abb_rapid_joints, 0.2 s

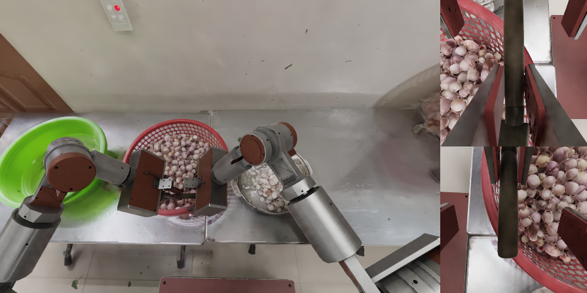R joints 148 -106 -118 -46 41 87 -56, 502 97 206, 0 50 -87, 100 0 0, 77. L joints -113 -90 119 -96 -40 95 49, 501 146 201, 0 -55 -83, -100 0 0, 14. Camera 303 3 796, 52 3 -85, 1 -100 -2
T_ROB_R: MoveAbsJ [147.8,-105.5,-118.2,-46.0,41.5,86.6,-55.9], vmax, fine, tool0;
T_ROB_R: g_MoveTo 77.4;
T_ROB_L: MoveAbsJ [-113.1,-89.8,119.3,-96.4,-40.3,95.5,48.7], vmax, fine, tool0;
T_ROB_L: g_MoveTo 13.8;

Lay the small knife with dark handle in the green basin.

T_ROB_R: MoveAbsJ [147.5,-103.9,-117.1,-50.2,42.5,89.6,-55.1], vmax, fine, tool0;
T_ROB_L: MoveAbsJ [-112.8,-86.5,116.3,-97.4,-43.0,96.5,51.1], vmax, fine, tool0;
T_ROB_L: g_MoveTo 0.5;
